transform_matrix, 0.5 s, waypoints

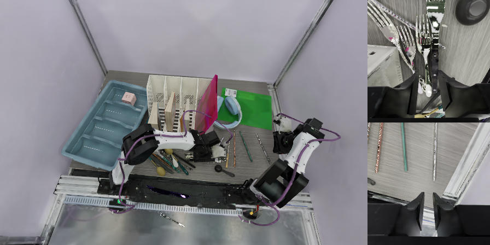R 199 -429 144, 39 13 -91, 30 -95 -1, 17. L 180 -79 23, 8 -32 -94, -100 -6 -6, 35. Camera -185 -2 978, 51 2 -86, 7 -100 2
right matrix: 0.873 0.297 0.387 0.199 0.267 -0.955 0.130 -0.429 0.408 -0.010 -0.913 0.144; gripper: 0.017
left matrix: 0.040 -0.996 0.081 0.180 -0.946 -0.064 -0.318 -0.079 0.322 -0.064 -0.945 0.023; gripper: 0.035

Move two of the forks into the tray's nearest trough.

right matrix: 0.877 0.286 0.387 0.199 0.260 -0.958 0.120 -0.429 0.405 -0.005 -0.914 0.143; gripper: 0.018
left matrix: 0.039 -0.996 0.084 0.176 -0.948 -0.063 -0.313 -0.081 0.317 -0.067 -0.946 0.011; gripper: 0.030
